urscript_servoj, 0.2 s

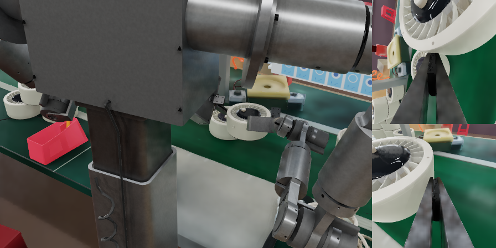R joints 91 -100 -81 -93 1 36 -19, 549 -175 141, 81 30 -51, 32 -95 -5, 0. L joints 54 89 -19 -74 5 65 5, 563 -11 148, 62 -39 -68, -76 -7 -65, 0. Torso joints 137. Base. Camera -693 -447 887, 78 36 -51, 42 -91 0
servoj([1.5901, -1.7490, -1.4103, -1.6208, 0.0255, 0.6268, -0.3343]) # right
rq_move(255) # right
servoj([0.9451, 1.5554, -0.3382, -1.2858, 0.0872, 1.1303, 0.0934]) # left
rq_move(255) # left
set_torso([0.137])
set_base([0.000, 0.000, 0.0000])

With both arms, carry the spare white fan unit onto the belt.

set_base([0.009, -0.003, 0.0009])
